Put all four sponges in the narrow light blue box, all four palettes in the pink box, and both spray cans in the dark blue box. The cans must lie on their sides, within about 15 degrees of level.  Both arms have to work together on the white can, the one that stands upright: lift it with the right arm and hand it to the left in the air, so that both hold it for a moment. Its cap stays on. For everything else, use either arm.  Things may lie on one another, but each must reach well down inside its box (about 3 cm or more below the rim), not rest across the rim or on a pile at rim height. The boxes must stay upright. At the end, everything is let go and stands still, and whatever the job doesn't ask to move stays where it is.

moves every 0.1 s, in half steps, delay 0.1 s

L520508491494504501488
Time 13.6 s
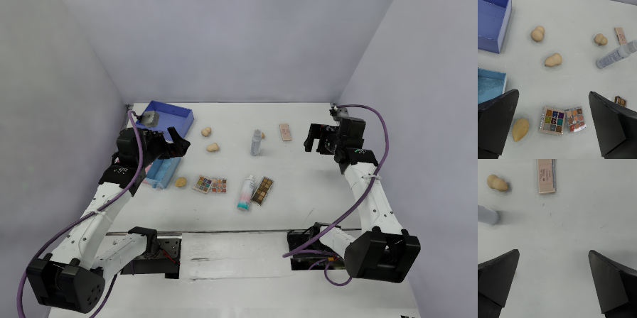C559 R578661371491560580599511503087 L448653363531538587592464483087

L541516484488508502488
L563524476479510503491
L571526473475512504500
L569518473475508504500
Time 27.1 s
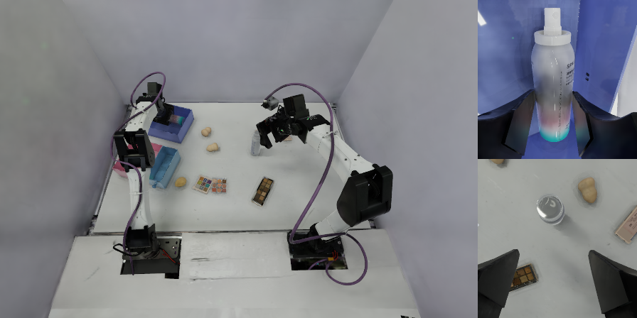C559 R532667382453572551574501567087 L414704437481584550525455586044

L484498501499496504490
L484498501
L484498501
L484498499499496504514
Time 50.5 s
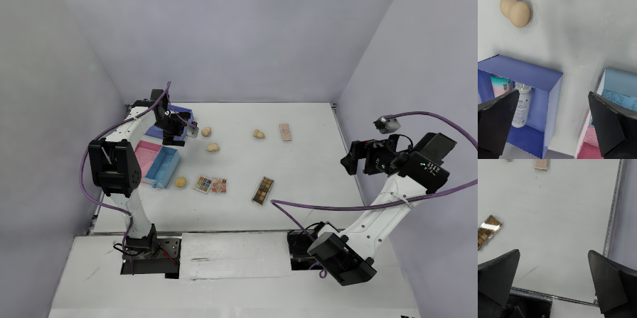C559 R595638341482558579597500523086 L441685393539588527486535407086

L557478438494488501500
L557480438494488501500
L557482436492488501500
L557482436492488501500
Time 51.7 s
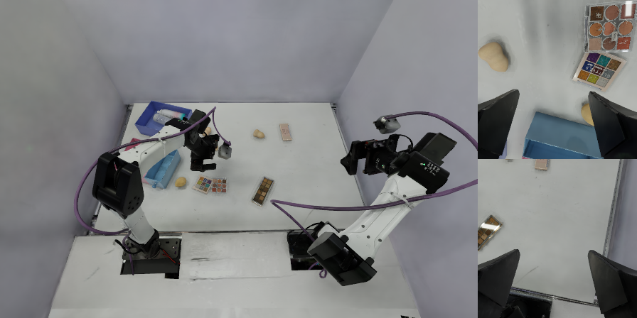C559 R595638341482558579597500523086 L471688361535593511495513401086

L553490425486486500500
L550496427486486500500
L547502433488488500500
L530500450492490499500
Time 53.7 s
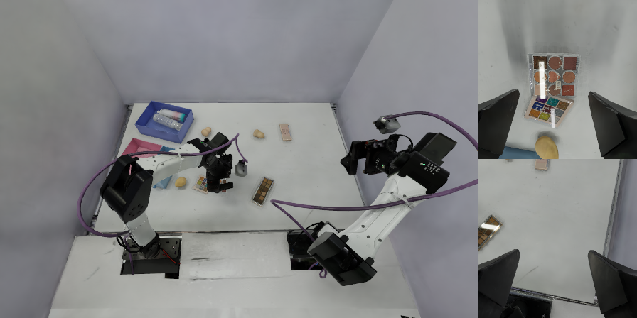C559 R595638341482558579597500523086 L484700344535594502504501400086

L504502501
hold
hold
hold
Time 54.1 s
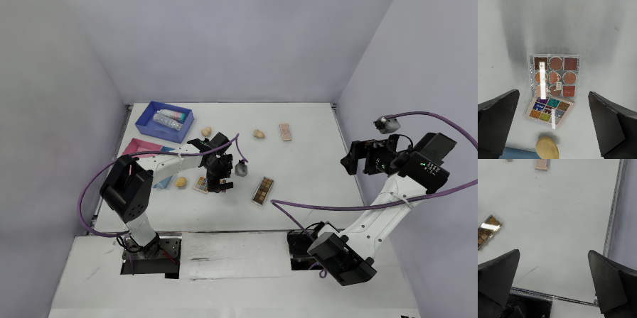C559 R595638341482558579597500523086 L484700344535594502504501400086

hold
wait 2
L498506500502502500500
L498512500502504500500
L498514500
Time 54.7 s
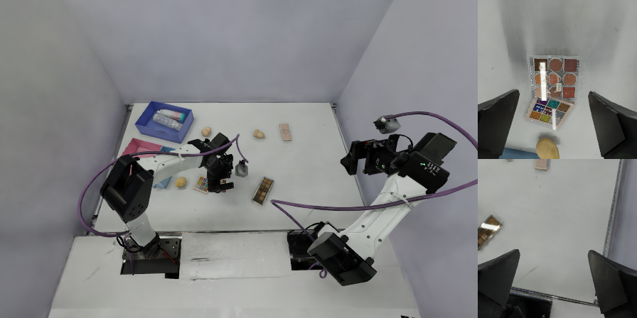C559 R595638341482558579597500523086 L484701344535594502504501400086

L500514500
L502514502502506500500
L502512502502506500500
L501514504502506500500
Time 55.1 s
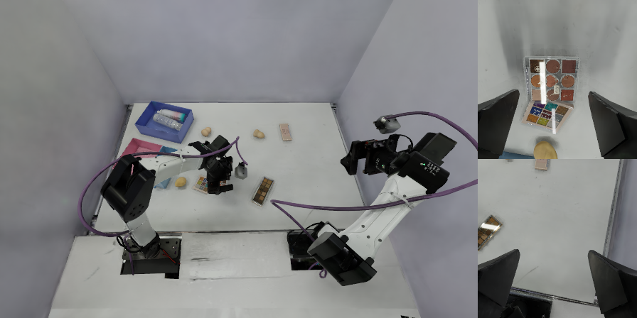C559 R595638341482558579597500523086 L484703344534594502503501400086

L502514502504506501500
L502514502502506498500
L502514502
L501514504
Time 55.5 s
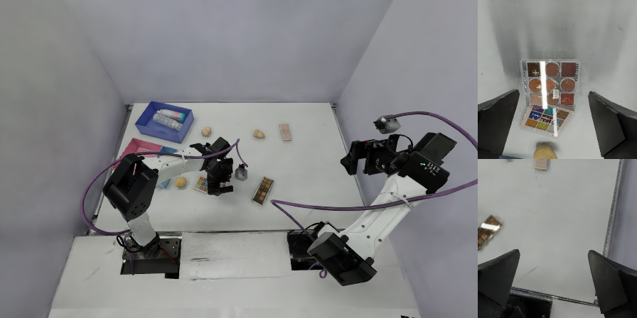C559 R595638341482558579597500523086 L484706343534594501502501400086

L501514504
L501514504
L503514505
L503514505
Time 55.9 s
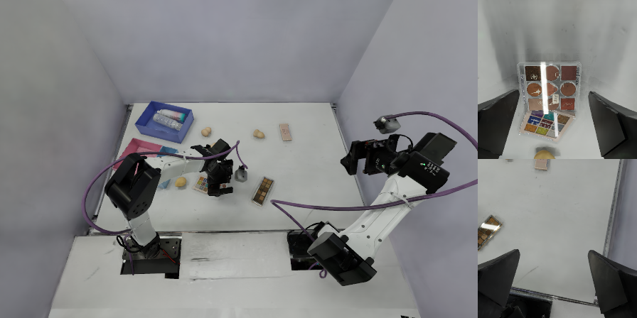C559 R595638341482558579597500523086 L484708343534594501501501400086

L503514505
L503514505
L501512504
L503514505
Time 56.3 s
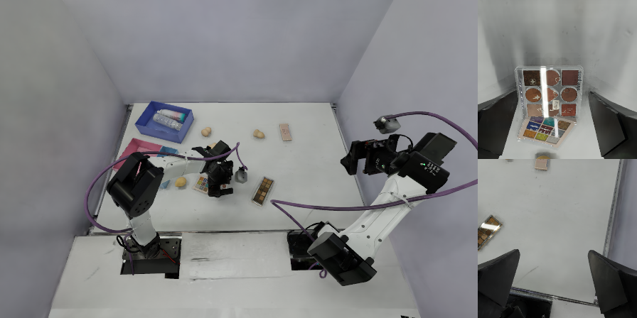C559 R595638341482558579597500523086 L484711343534594501501501400086

L501514504
L500500500500500500500
hold
L500498500
L500496500
L498494500
L498492500
L498492502
L498494502500500500460
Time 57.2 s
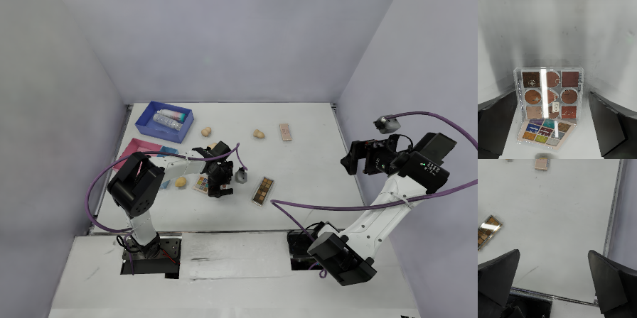C559 R595638341482558579597500523086 L484711343534594501501501400086

L498494502500500500460
L498494502500500500460
L498492502500500500460
L498494500500500500460
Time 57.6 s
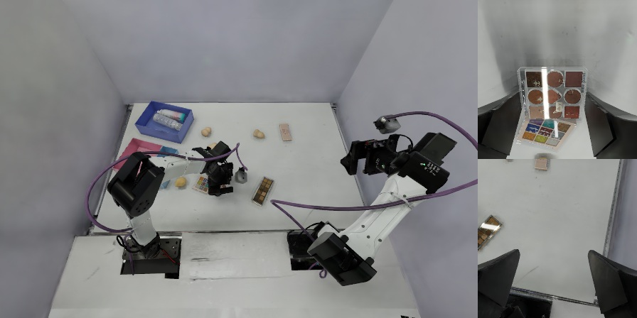C559 R595638341482558579597500523086 L484711343534594501501501400072

L500494500500500500460
L500494500
L500494500
L500494500
L500494500
L500494500
L500494500
L502494502
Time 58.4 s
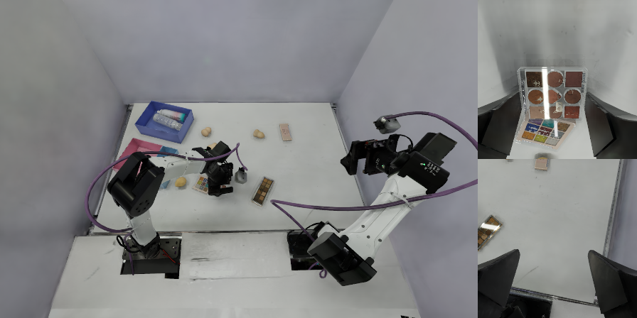C559 R595638341482558579597500523086 L484711343534594501501500400072

L502494502
L502494502
L503494505
L505494505
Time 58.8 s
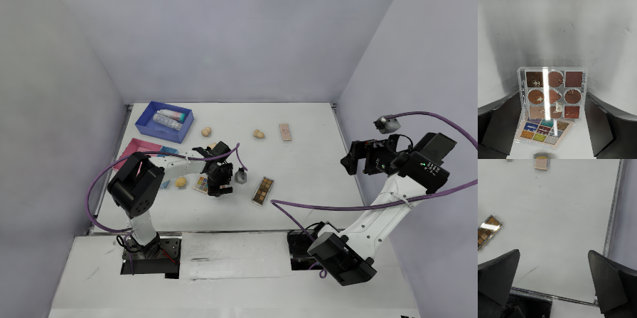C559 R595638341482558579597500523086 L483711343533594500501500400072

L505494505
L505494505
L505494507
L505496507
L505498505
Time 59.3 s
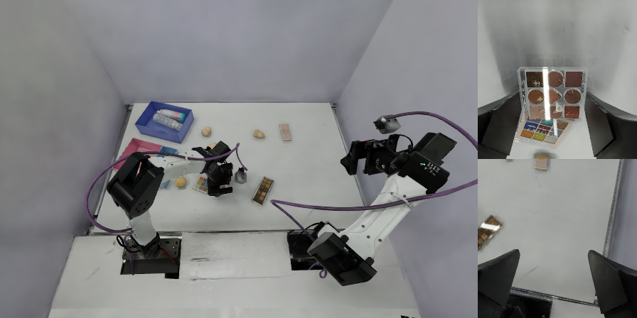C559 R595638341482558579597500523086 L483711343533594500501500400072

L504500503
hold
L501500504
L502500502
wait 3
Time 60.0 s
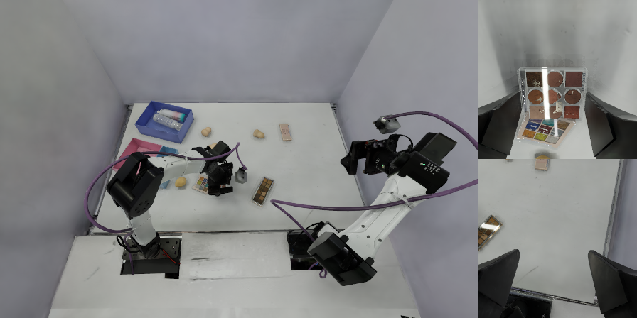C559 R595638341482558579597500523086 L484710343534594501501501400072

hold
hold
hold
R493512517496500501486 L498474498
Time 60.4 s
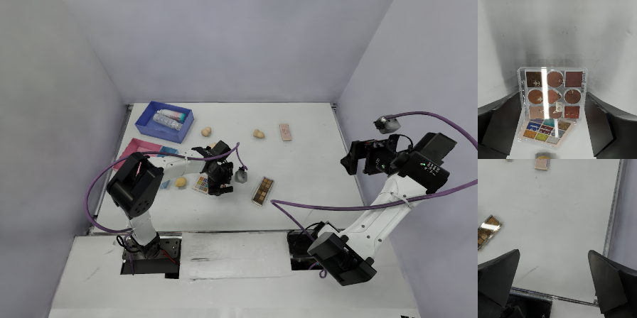C559 R595638341482558579597500523086 L484710343534594501501501400072

R486522536494502501486 L498444498
R483532552492502501490 L484420501
R489542557490508500500 L469408505
R499540555488512498500 L453418501495502503490
